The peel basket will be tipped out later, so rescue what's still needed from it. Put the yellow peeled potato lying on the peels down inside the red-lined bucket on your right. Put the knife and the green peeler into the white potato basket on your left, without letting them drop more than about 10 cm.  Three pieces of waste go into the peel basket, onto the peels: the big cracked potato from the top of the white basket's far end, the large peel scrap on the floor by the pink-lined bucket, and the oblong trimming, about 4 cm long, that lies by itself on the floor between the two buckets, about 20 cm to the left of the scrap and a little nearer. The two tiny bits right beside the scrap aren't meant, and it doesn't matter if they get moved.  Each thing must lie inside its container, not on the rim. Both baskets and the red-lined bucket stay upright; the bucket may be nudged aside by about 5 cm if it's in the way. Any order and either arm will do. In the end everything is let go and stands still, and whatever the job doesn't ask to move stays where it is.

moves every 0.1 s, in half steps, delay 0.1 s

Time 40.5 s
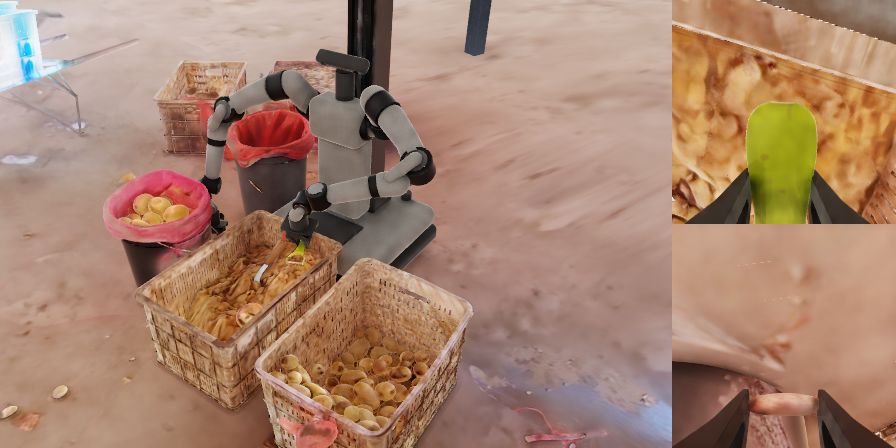C534 R388819687500596472600498494036e411693718 L473766616506598521594501466029e555687599

R528364504498524501490 L518412400482496509490
R533366498498528501490 L521432383478496511490
R546370488498530501490 L531458373480488510490
R553374484498534501490 L538472363480478510490
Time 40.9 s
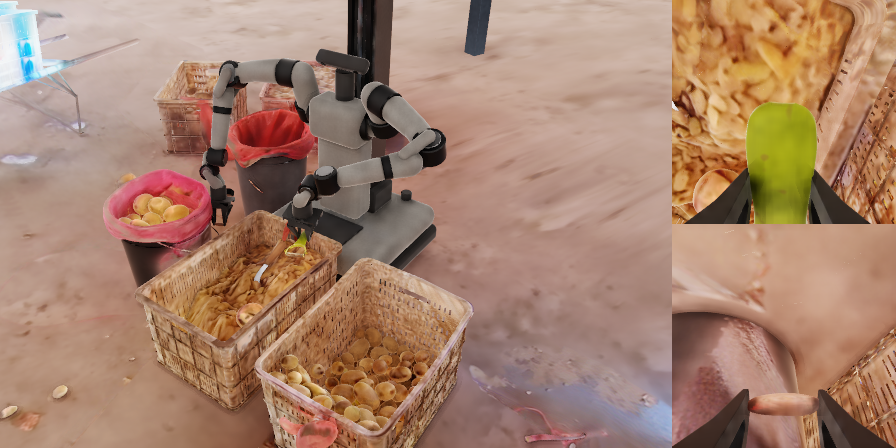C534 R397794687496596473597497477036e417671732 L476752595499600509595503469029e562677602

R559380469497534500490e571442590 L548482366484470509490
R560386461496534498490e569460581 L556484370487464509490
R559398442495534496490 L564490374492456509490
R565410433496532495490 L569496377494452509490
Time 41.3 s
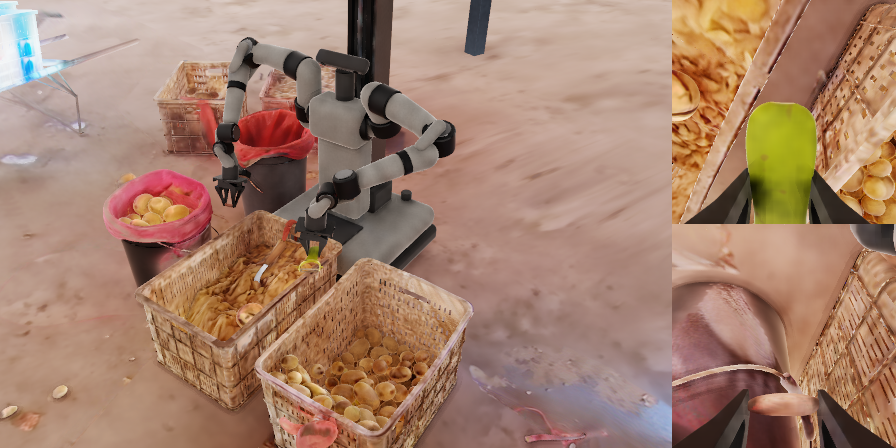C534 R411772680492596473589494454036e428661745 L486747569492600498599508492029e567673605

R552422402495526496490 L574502381500446510490
R551436388494522495490 L575504385502444509490
R545458380495520494490 L576512384502442509490e513520498
R544466368495518494490 L574520388503442510490e507530492
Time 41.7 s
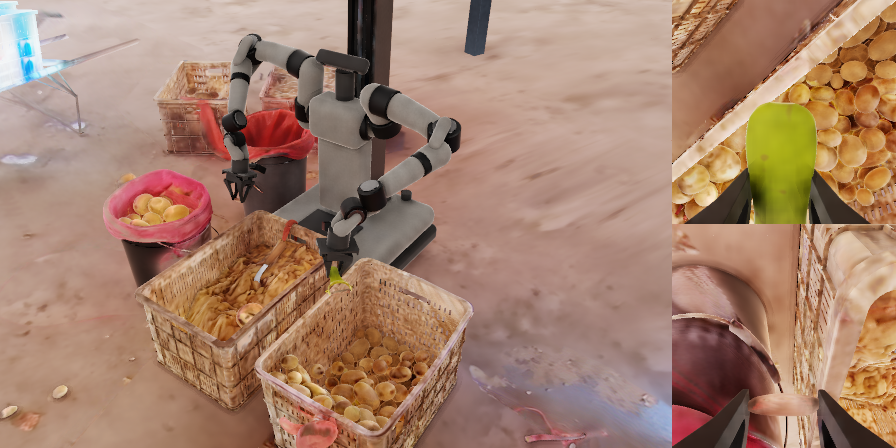C534 R420758660490595472578490439036e427660742 L499747545487599493594514529029e570674606

R535478362497518492490 L572548399506444511490
R530492366500520490490 L570570406507448510490
R513504366501524492490e438556396 L541594430506464508490
R511508363500524493490e446568393 L516610454503476508490
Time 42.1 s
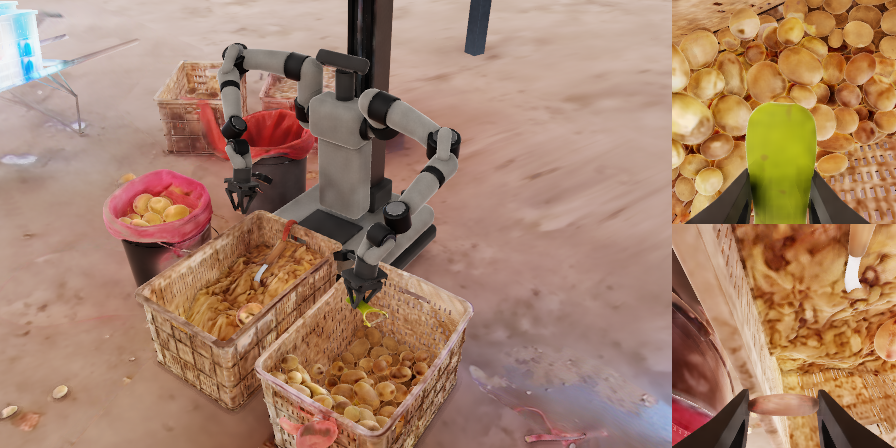C534 R423752631489595470568485428036e416665724 L514757525484598490576519562029e568682603

R507530371502526489490 L499634481502490503490
R502540374503526488490 L491646494
R499552377501522492490 L487644502
R501568387501520492490 L482638506
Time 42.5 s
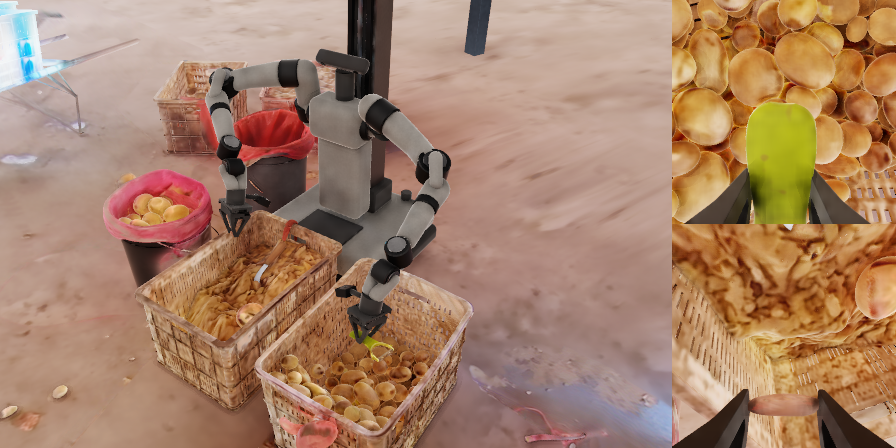C534 R421757604488595471553482417036e409679703 L515782521484598489573519566029e561696599

R506604424502514493490e500608423 L485618506
R507626452504508495490e507614445 L485600506
R510642480504502495490 L486570505
R503644490 L486552505e474544502
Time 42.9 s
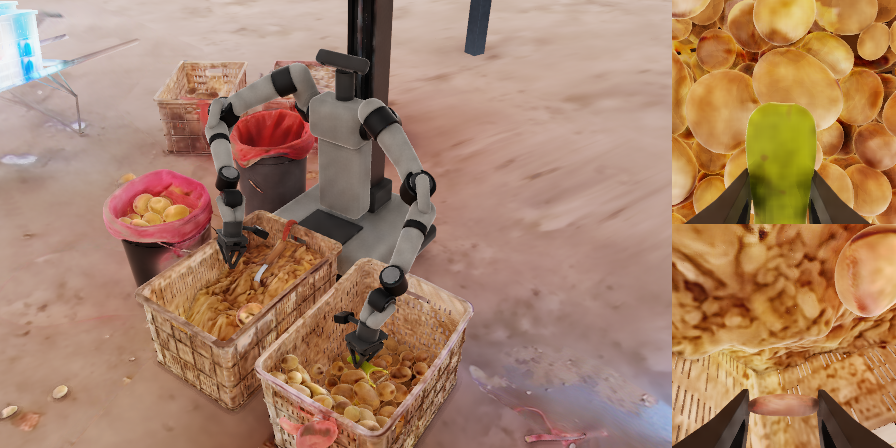C534 R419779593488596474546482413036e410696689 L514801521484598489573519566029e554708597

R507618490 L490526503501502504522e490528503
R513598491 L495516506501500502522
R513568491e518558487 L500510507502500499520
R510550493e514548492 L501506504
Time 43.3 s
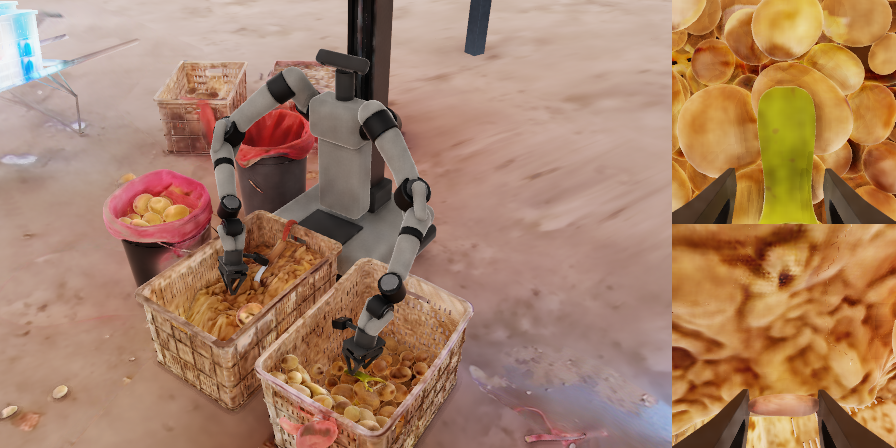C534 R419799591489596474547482414036e414708684 L513804521483598489573520566048e551712598

R508528497500500497524 L498504504
R506514501502500499524 L497504502
R503502498499500498522 L497504502
R500500497499500498505 L501504502
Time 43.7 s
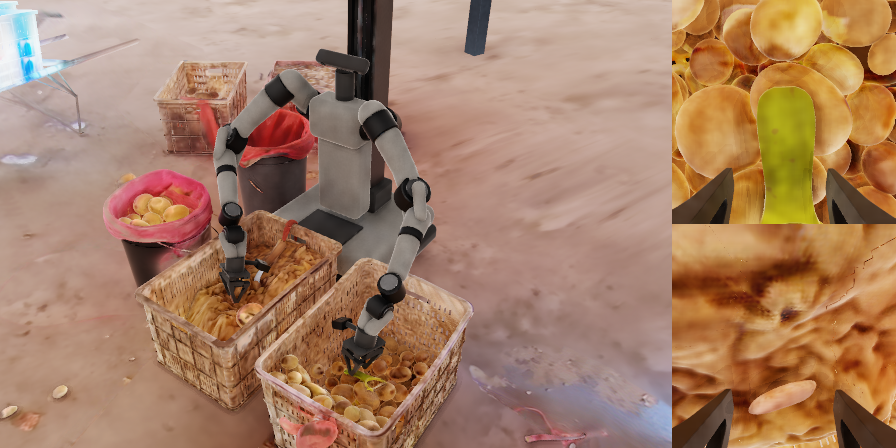C534 R420802591490596475547482413057e415712683 L512804521483598489573520565048e551712598

hold
hold
hold
hold
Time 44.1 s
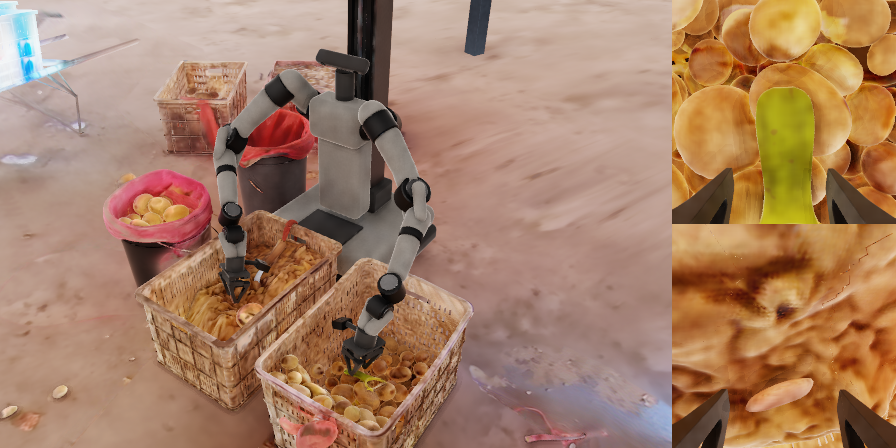C534 R420802591490596474547481414057e414711684 L512804521483598489573520565048e553711598

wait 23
R503478508 L505476504
R505454514 L508450507
R506416528 L522410509499502498500
R496394538502504503500 L531376502496502495500
R495380554503506500500 L520354510495508494500
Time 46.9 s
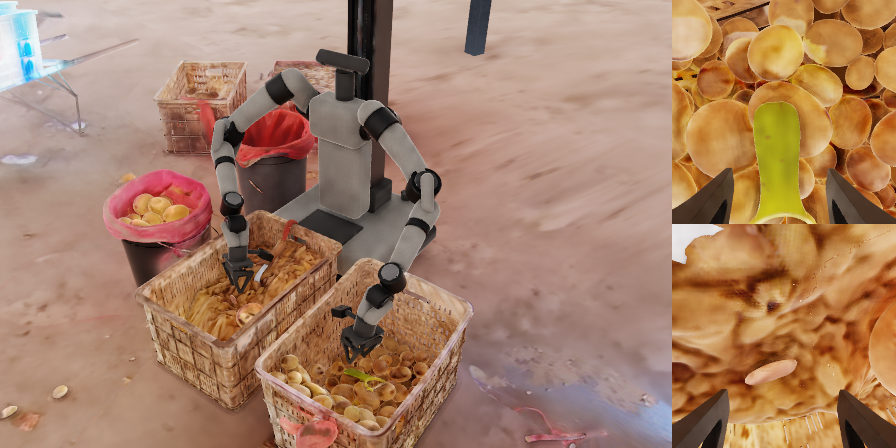C534 R424788595493596474547480414057e411704691 L512791527482598493575519564048e561702599

R497380564502508499500e473434582 L510352520495510494500
R496388582502510496500e480434594 L488368544500518493500
R495398591504514492500 L473380557500524490500
R492416610509516488500 L446408575500534490500
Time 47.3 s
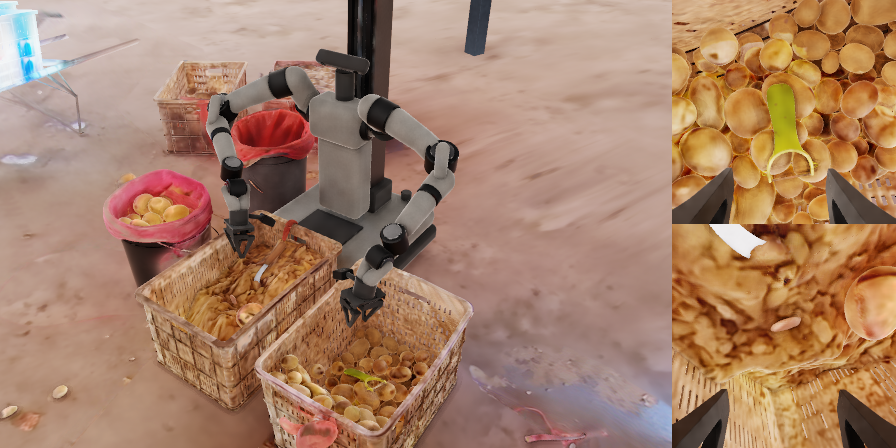C534 R426765609497597474541478412057e407689707 L510766536485599495583515554048e570685602

R492420615508518487500 L427430583500538490500
R491442626508520484500 L415460590503542488505
R489460634509522481500 L405478594503544488505
R487478641511526482500 L396490598504546492500e469530478
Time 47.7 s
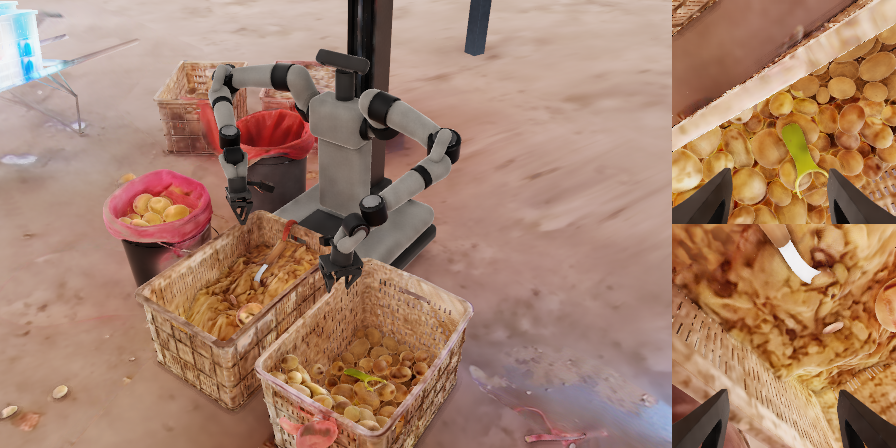C534 R426752633507598480528478406057e412673727 L494756553492600501595507530052e569680603

R484482641511528482500 L398494602505548494500e462538476
R474488638511532485513 L403498601505544494500
R464492638511536487513 L408506605504544492500
R456500633513540491508 L404504610504544495500
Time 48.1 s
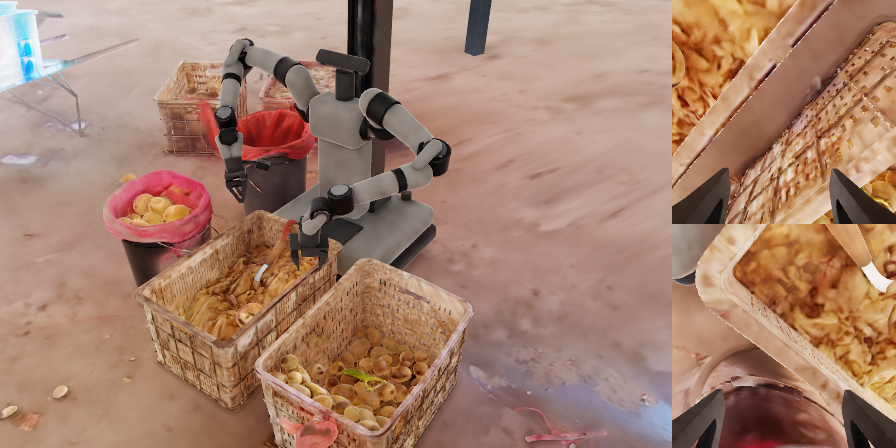C534 R421751661515598485505484401069e426660745 L475756575499600507600501500052e560686599

R450502628514544492500 L403496608503544498500
R438508625512546496500 L407500610502544499500
R431514622512548499500 L409504613500544497500e412510488
R425520617511552502500 L416512616503542498500e404506494
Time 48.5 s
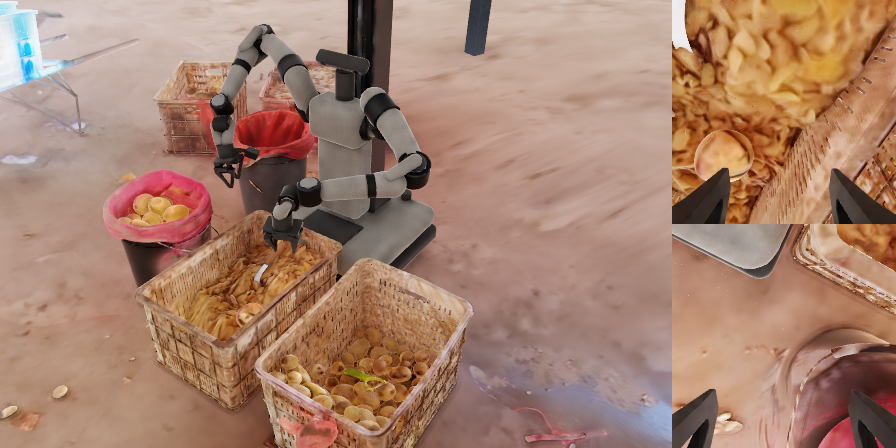C534 R409752686515598489474493404070e439652753 L458757598504599510596500470052e546693596

R424524610511552502500 L416512609505540496500
R420536608512556503500 L432526597509532496500
R417542603512558503500 L451544595516528491500e412522512
R417554593511560502500 L485572571522516486500e435522513
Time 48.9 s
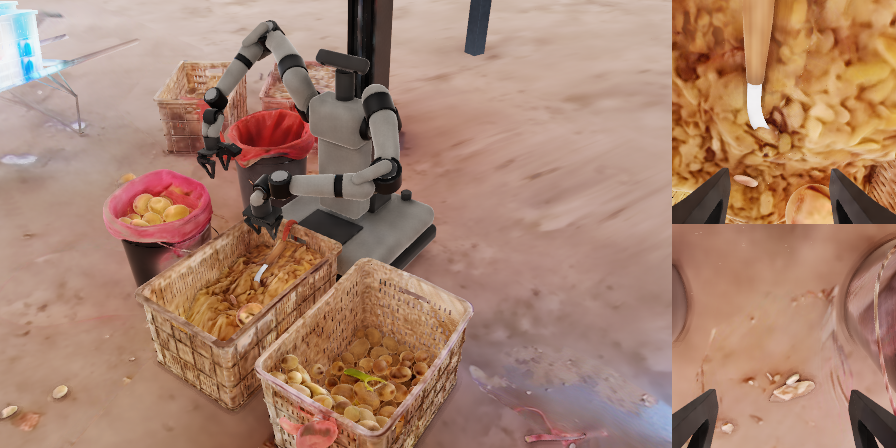C534 R392757707508599491440498420070e441651753 L445762619510598516586500448052e529697596

R414564585511560502500e448516469 L507584550527506483500
R420582564511560502500e427532462 L513580535525500487500
R420592554511560502500 L520586537524500485500
R428606533510560500500 L517566530517502490500e474520512
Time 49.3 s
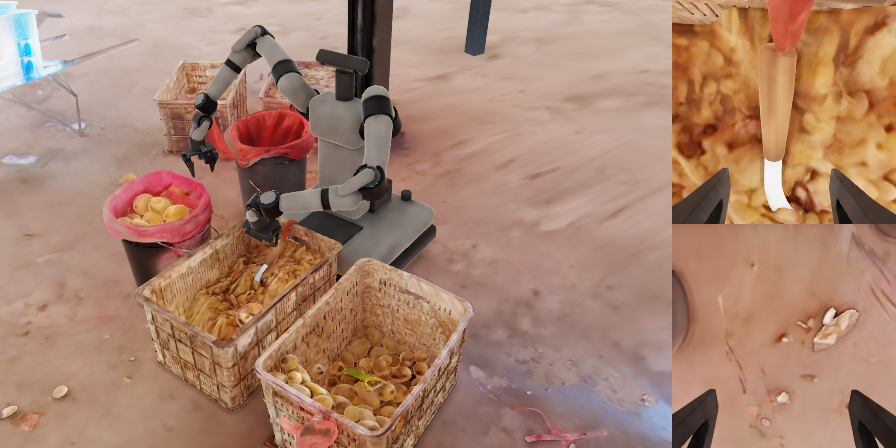C534 R374770723502600496411500453070e431657748 L447778627521592532584500446052e521704598

R422610515510560500500 L511548522512500493500e474500509
R426616497507556500500 L498518504
R435624496507552500500 L488498494
R447632499507548500500 L493498498
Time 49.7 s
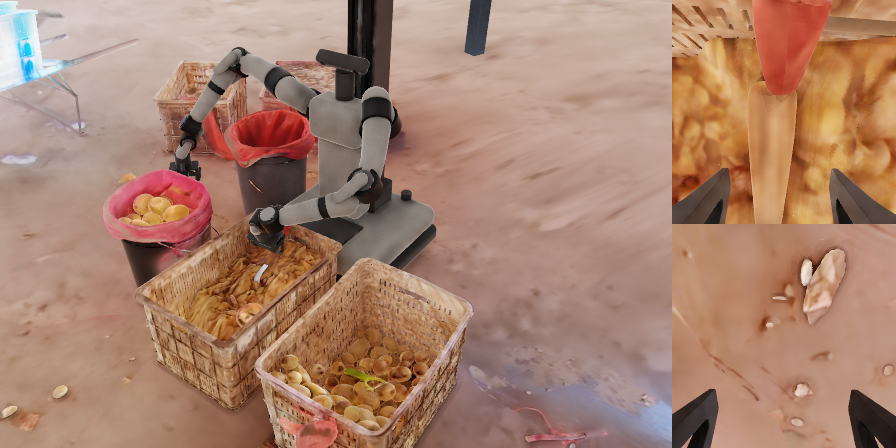C534 R356790726498600501400498493070e416675739 L450784630525589537584499446052e518706600

R455636496504542499500 L495498496e486478501
R480640497503526498500 L496500495e486474501
R503642500502512496500e491636472 L496498491
R518628501e503620480 L495500496
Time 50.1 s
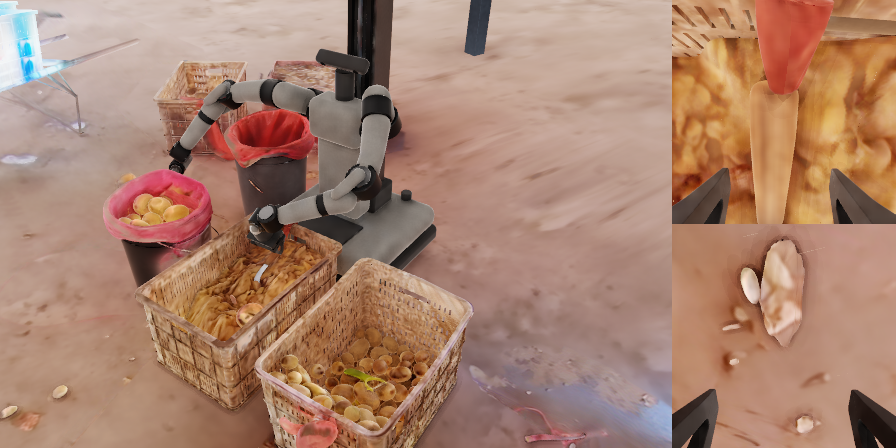C534 R346814725496600503401495514070e409698730 L449784630524590537584500446052e517703600

R524612509502502493500
R526584511502500493500
R514556495 Le490482503
R509528488 Le490484503
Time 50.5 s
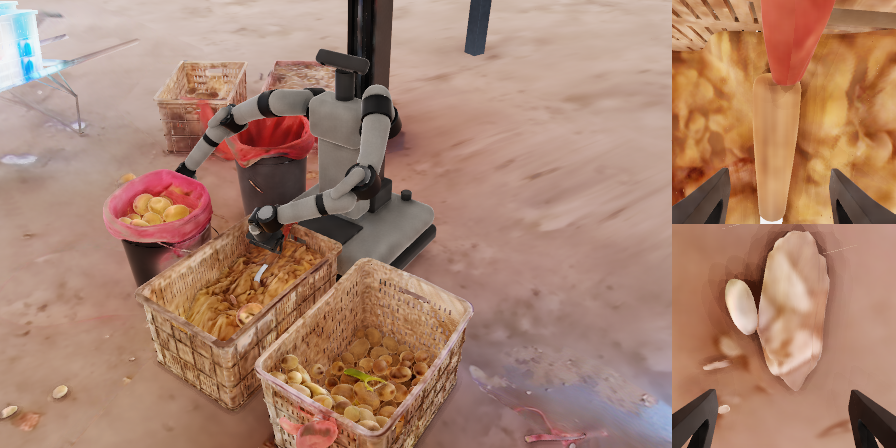C534 R349831727498600504401497514070e410714726 L449784630524590537584500446052e517703600

R505510494
R505504496
R504504499
R504502499
hold
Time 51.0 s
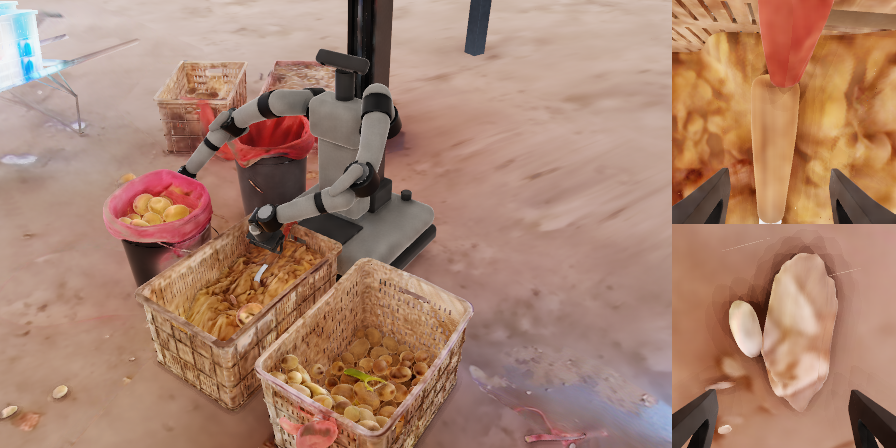C534 R349832726498600504401497514070e411716725 L449784630524590537584500446052e516701600

hold
R500502497
L503504500
hold
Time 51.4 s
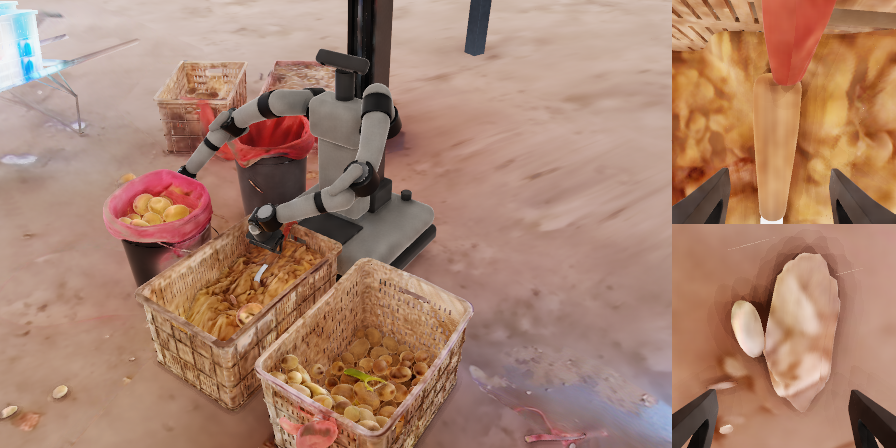C534 R349832726498600504401498514070e411717725 L449784630524590537584500446052e516701600

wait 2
R497504500 L500506500
R498506501500496500500 L500510500
R496506501 L498512501
R497508500499496498500 L498514501
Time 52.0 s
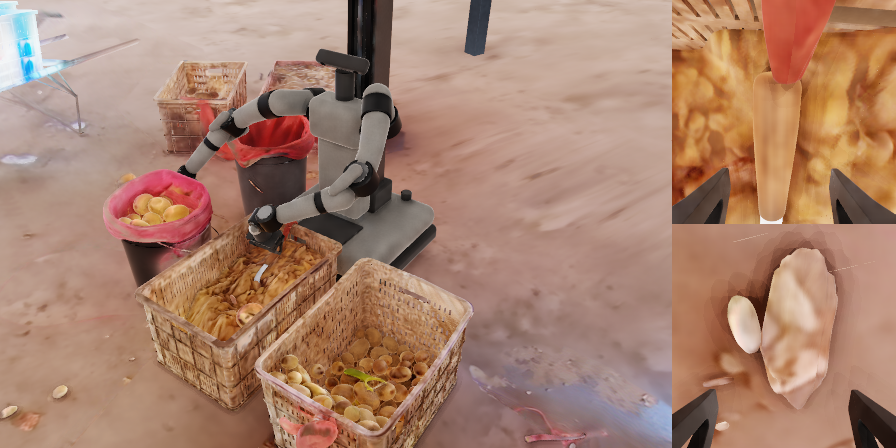C534 R348832726498600504401498512070e411717725 L449784629524590537585500447052e515701600

R498510501 L498514501497502500500
R501514502499496498500 L500516503
R503516500500494500500 L499516506
R502514503 L501518504
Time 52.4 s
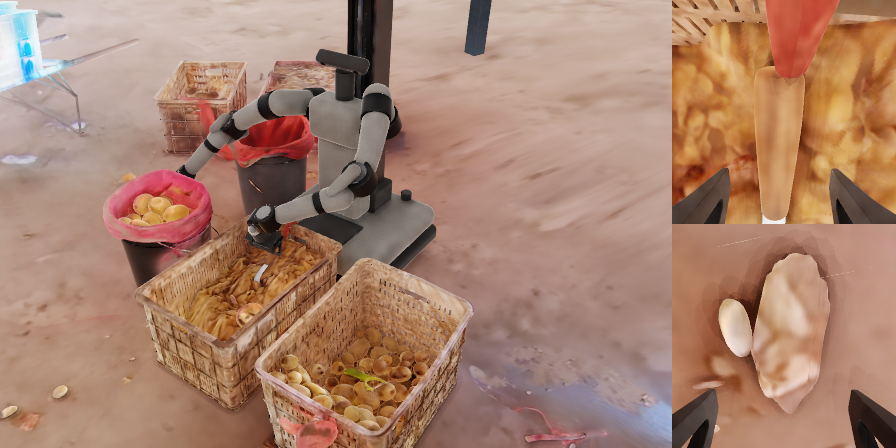C534 R347833726498600504400498509070e411719723 L448786629524590536584499446052e514701601

R501512504500496500500 L504518505
R500512503 L504518505e492504503
R502510503 L502514503e492500503
R506514501500498497500 L501512502
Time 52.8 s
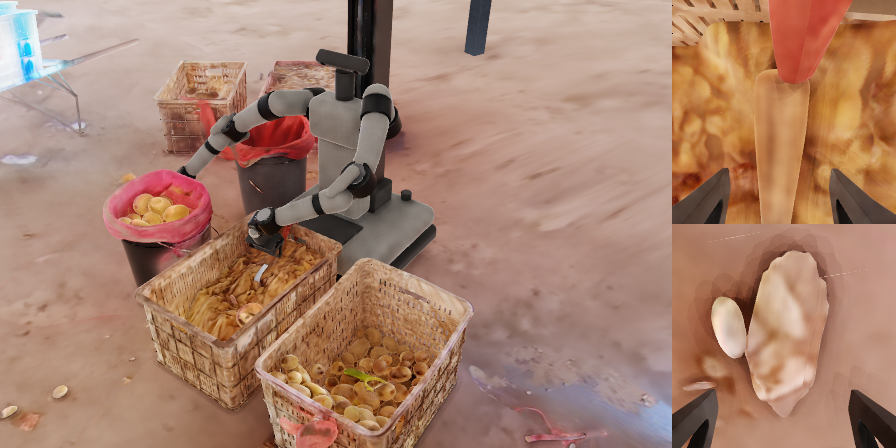C534 R347834727498600504400497507070e412721722 L449789631525590536584499446052e514702601

R503514500 L497506502
R503516500499498498500 L497510502
R506518501499496498500 L500512503
R505518504 L501514502
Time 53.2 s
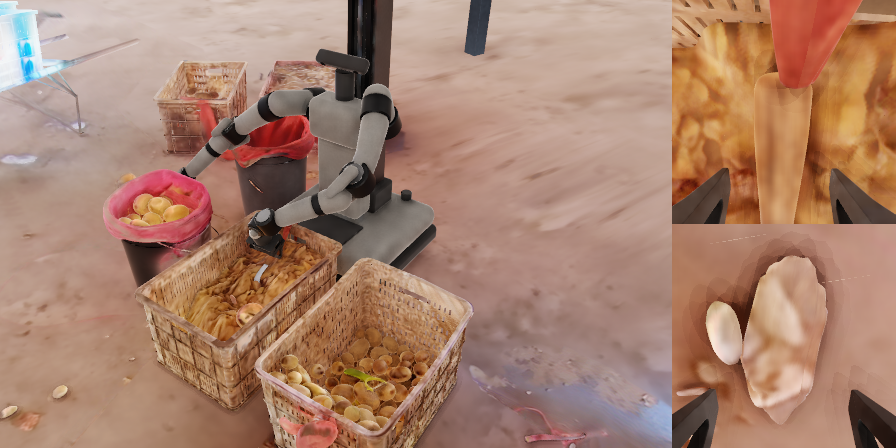C534 R346835727498600503400498504070e412723721 L448789630524590536584499446052e513702601

R508514504 L502512503
R507514502 L502510503
R504516502 L502508503
R506518501499498498500 L501508502
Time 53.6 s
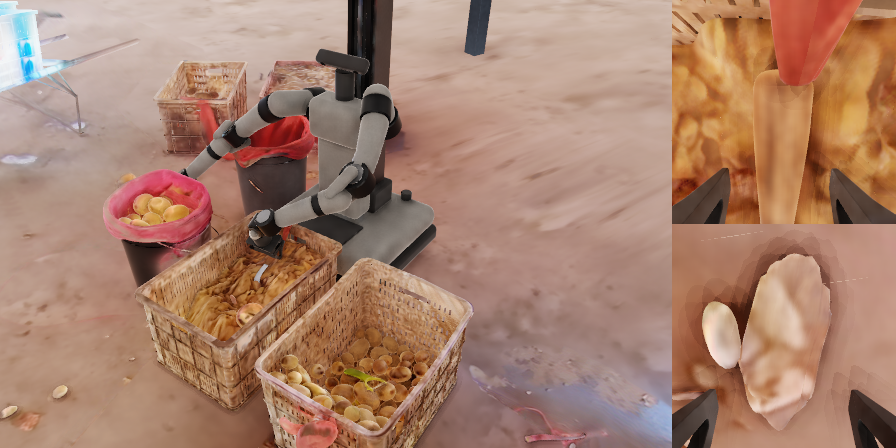C534 R345836727498600503400498504070e413726720 L448790631524590536584499446052e513703602

R510520500 L502508503
R511520505 L501506502
R510514503 L501506502
R508512501
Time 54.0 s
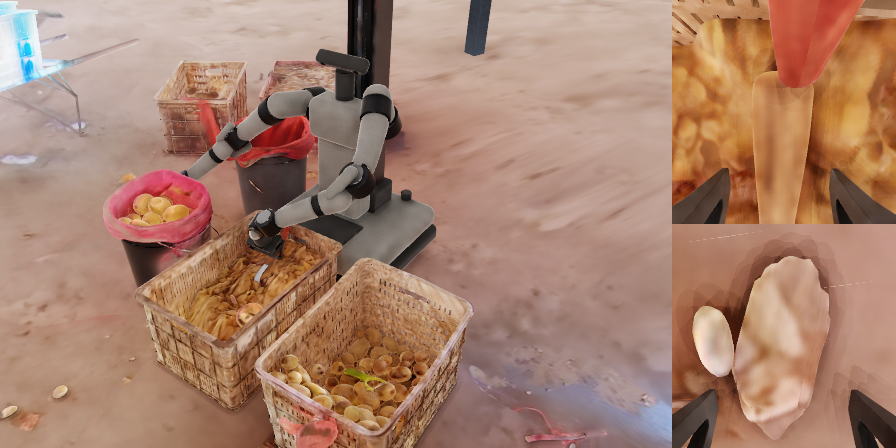C534 R346838727498600503400498503070e414728720 L449790631524590536584499446052e513703602

R506508501
R506506501
R504506499
hold
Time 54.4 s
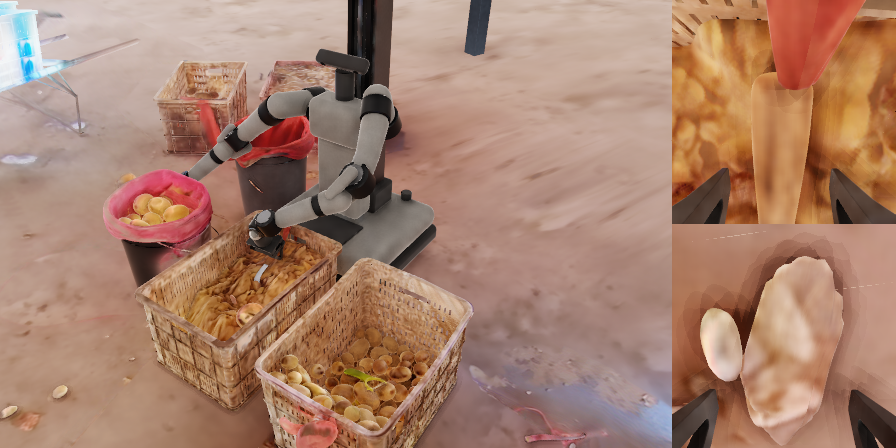C534 R347839727499600503400499503070e414729720 L449791631524590536584499446052e513703602

hold
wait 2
R501502502500500500460 L500502500500500500460
R501502502500500500460 L500502500500500500460
R500502500501500502460 L500502500500500500461
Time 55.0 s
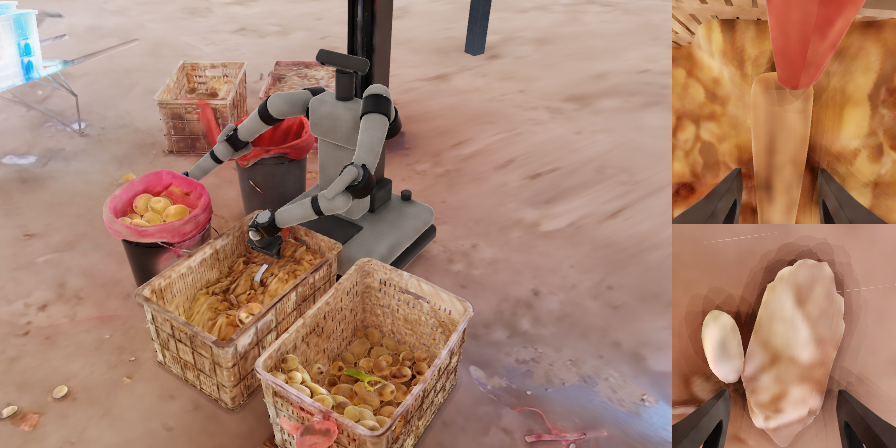C534 R347839727499600503400499503037e414729720 L449791631524590536584499446023e513703602

R498502501501500502464 L500500500500500500478
R501502502502500499467 L500502500500500500478
R500500503502500499467 L500502500500500500478
R500502500500500500467
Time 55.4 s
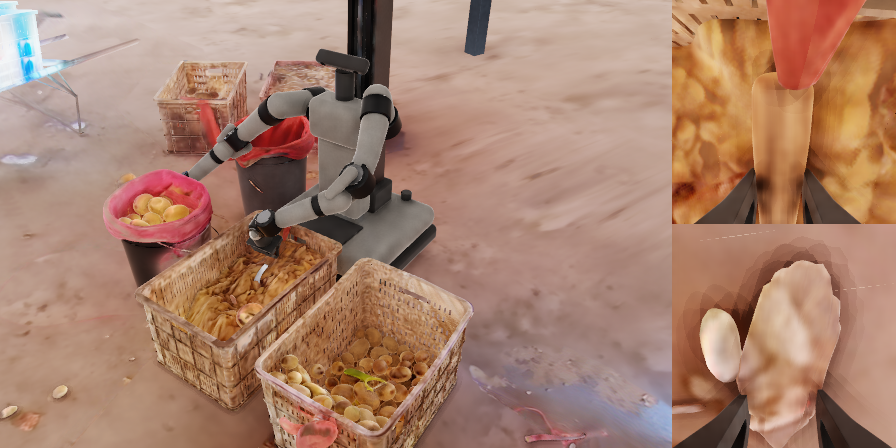C534 R347839727499600503400499503034e414729720 L449791631524590536584499446023e513703602

hold
hold
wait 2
R500484500 L499474496
R502466499 L497448490
